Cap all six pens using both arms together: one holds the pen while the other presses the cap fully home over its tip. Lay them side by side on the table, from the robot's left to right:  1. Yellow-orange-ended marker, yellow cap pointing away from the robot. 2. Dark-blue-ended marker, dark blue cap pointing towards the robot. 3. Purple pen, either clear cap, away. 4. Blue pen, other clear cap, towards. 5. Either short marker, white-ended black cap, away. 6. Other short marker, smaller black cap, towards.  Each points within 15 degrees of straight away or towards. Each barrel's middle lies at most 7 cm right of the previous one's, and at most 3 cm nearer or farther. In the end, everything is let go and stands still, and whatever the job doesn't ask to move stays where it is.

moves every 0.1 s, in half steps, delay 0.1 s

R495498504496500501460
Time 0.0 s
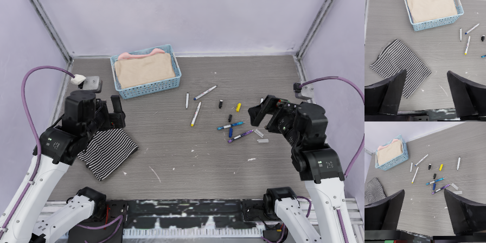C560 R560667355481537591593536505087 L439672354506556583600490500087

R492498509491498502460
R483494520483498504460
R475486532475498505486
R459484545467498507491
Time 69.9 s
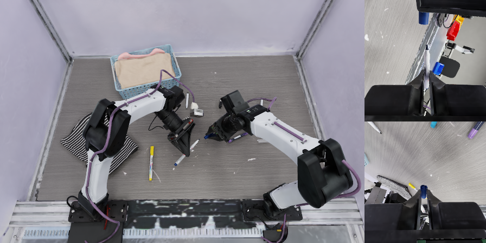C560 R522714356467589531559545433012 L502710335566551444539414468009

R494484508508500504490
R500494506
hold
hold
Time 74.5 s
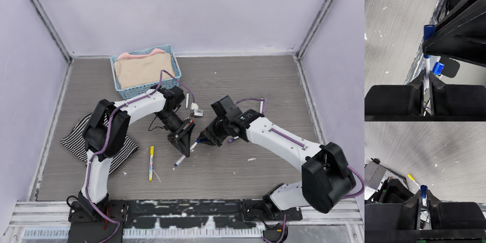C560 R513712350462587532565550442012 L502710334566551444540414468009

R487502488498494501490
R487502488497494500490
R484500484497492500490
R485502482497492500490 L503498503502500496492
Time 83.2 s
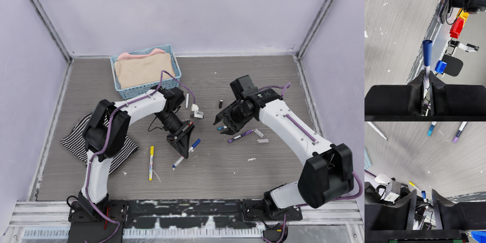C560 R532703358476593526561535429034 L501711333563553443539416463009

R577520535486514478500 L485514489525520495492
R590526544482518476500 L481518487527524495492
R576522538486514480500 L484518487523520496492
R575526530486514480500 L483518486525522495492
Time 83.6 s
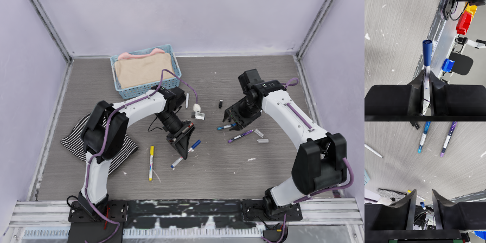C560 R541707363484597520557525422034 L500711333560557444534419453009

R577530526485512482500 L481520487526524497492
R588538533480514480500 L480520488530526495492
R576532528485512482500 L484518490525522495492
R575538521485512482500 L481518490525524495492
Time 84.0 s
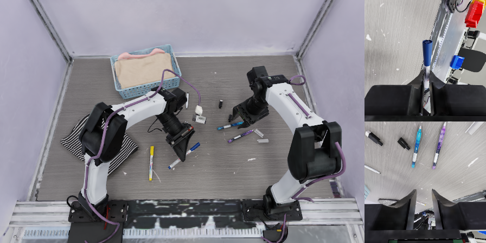C560 R551712367490599512553515416034 L498713331556562445528423442009

R573542515484510484500 L482520494527526495492
R578550515483512486500 L479522494530528495492
R578566515483512486500 L475524492535534494492
R572572510486510486500 L472524492539540493492
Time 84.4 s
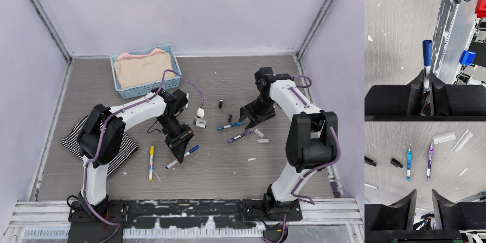C560 R559719368494600503548506413034 L496714330552567446520430432009

R549564511494504487500 L471524496540544492492
R535558504497502490500 L470526499543548492492
R524542501498500488500 L470526502543548492492
R523526502499500490500 L469526503542550494492
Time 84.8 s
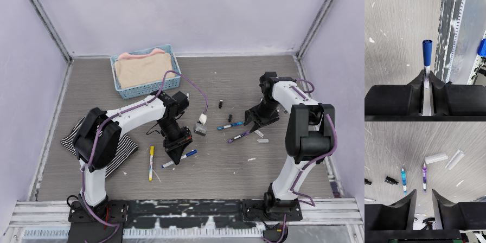C560 R564727369496600499545501411034 L493716330545574449504442419009

R521516503499500490500 L468526506542550494492
R523514502498502491500 L469524510542552494492
R521514498497502490500 L469524510540552495492
R521514498495502491500 L472522513540552495492
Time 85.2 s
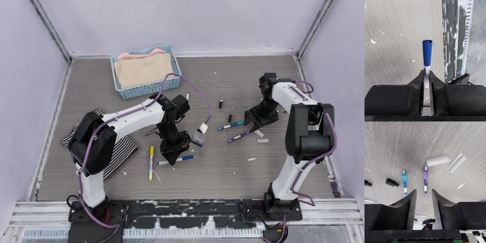C560 R564728370496600501546503411034 L489717329536581454484457411009

R517512496495502491500 L473522515540554495492
R513510497496500495500 L474522516539554496492
R509504498 L477520519539554496492
R504500499 L478520521539556496492
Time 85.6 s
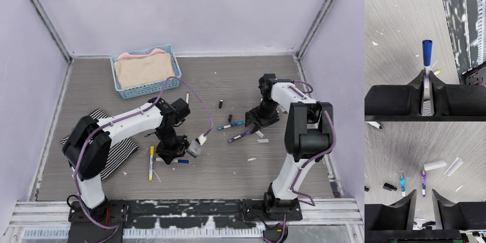C560 R566730369499600499546499411034 L485718330528587460463471412009

L480518520537556497492
L480518520538556499492
L481518521537556500492
L481518521537556500492
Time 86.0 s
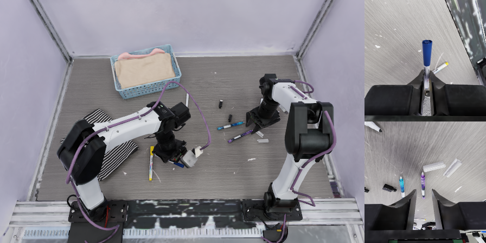C560 R567730369500600499546499411034 L482719331520592467442484420009

L482516525535558502492
L484516524534558503492
L485516526532558504492
L485518523532558504492
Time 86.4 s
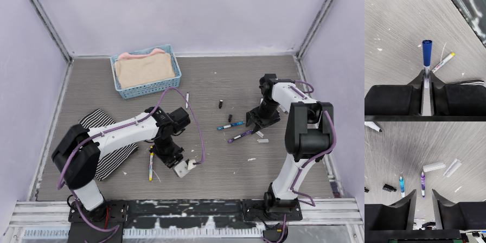C560 R567730369500600499546499411034 L480720333513596476424494436009

L485518523531558505492
L485520523532558507492
L488522523532558507492
L490526522531558508492
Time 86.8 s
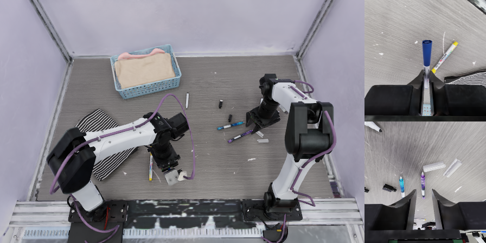C560 R567730369500600499546499411034 L478721335506599485410499456009

L491532521526550506492
L494534521522540505492
L494534518519530504492
L499528517515522503492
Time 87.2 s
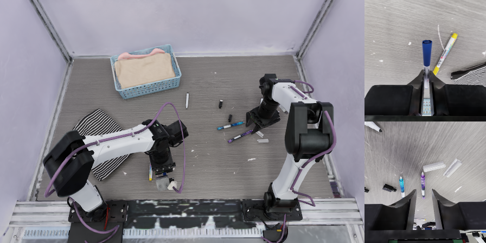C560 R567730369500600499546499411034 L476724336501600493403499476009

L503524513513516502492
L502524512510512502492
L499528508510508502492
L497532505507508502492
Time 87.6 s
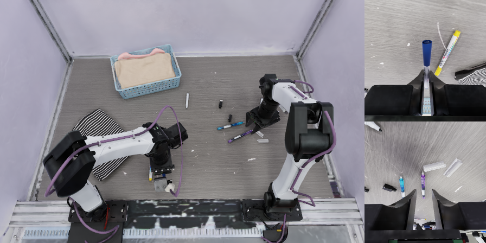C560 R567730369499600499546499411034 L476726337501600496402500482009

L497528505505506503492
L500522506505506503492
L500518506505504503492
L497518505504504505492
